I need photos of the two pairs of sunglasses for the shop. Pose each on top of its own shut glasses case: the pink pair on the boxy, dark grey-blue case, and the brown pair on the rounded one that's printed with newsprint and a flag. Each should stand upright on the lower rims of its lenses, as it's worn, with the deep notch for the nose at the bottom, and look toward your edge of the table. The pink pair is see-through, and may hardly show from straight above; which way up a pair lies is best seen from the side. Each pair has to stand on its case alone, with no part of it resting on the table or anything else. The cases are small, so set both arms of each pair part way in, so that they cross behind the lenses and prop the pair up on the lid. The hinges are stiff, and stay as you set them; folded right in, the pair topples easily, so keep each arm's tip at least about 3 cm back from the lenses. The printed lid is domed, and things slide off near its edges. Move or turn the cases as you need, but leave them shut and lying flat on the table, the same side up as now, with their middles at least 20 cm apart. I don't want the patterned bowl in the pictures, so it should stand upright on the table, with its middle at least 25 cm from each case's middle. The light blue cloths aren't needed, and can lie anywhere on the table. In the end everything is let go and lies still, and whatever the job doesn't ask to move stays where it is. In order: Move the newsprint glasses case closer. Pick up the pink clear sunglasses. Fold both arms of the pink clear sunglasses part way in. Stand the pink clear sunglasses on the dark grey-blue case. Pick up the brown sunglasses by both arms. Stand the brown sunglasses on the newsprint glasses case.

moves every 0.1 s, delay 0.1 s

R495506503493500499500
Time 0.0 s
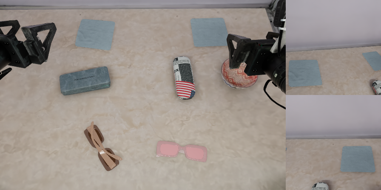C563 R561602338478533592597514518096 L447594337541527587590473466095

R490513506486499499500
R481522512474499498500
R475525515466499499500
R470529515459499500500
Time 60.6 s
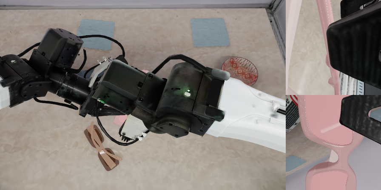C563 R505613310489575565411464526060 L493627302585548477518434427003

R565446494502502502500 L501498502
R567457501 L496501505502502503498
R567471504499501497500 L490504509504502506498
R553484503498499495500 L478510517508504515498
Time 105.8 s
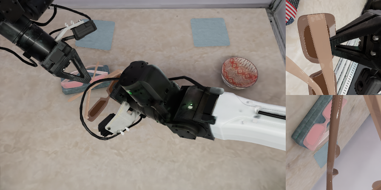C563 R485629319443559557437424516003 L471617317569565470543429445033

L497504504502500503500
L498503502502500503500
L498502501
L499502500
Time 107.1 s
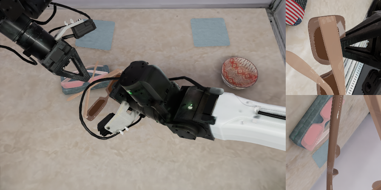C563 R485628319443558558438423516003 L470618318567568471545431443023

L500500500499500500485
hold
hold
hold
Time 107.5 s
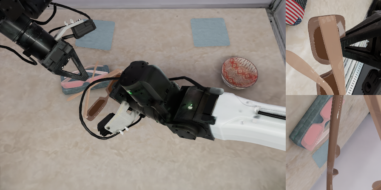C563 R485628319443558558438423516003 L470618318567568471545431443005

L502501499
L503502499
L505503498
L506505498
L508507497
L510509495
L509506495
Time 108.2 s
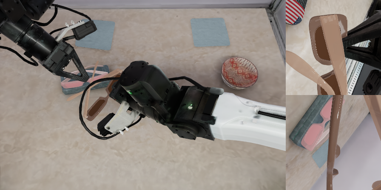C563 R485628319443558558438423516003 L471620318567568470545431444005

L508504495
L507503496
L507504495
L507504494
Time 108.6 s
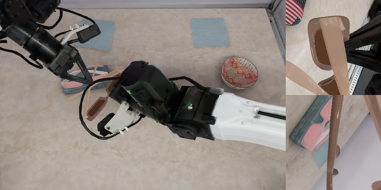C563 R485628319443558558438423516003 L472621317567568470545431444005

L506502494
L504500495
L503497496
L503496496
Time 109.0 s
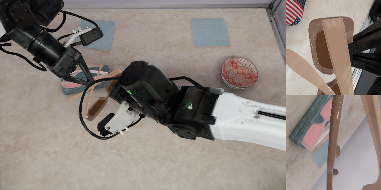C563 R485628319443559558438423516003 L473623317567568470546430444005

L502496495
L502496495
L502496495
L501494496
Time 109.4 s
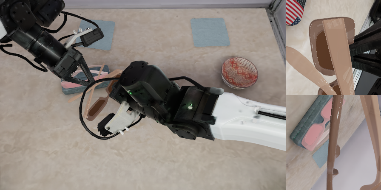C563 R485628319443559557437424516003 L474624317567568469546430445005

L501494497
L501494498
L501497499
hold
